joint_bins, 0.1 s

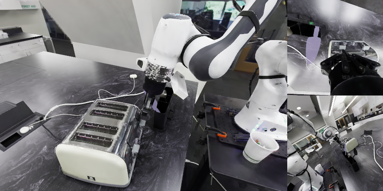R joints 31 7 -4 -137 -7 154 24, 494 238 185, 19 3 -98, -12 99 1, 0. Camera 395 639 550, 21 -80 -56, -96 -28 4

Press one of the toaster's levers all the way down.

128 128 129 128 128 128 128 0
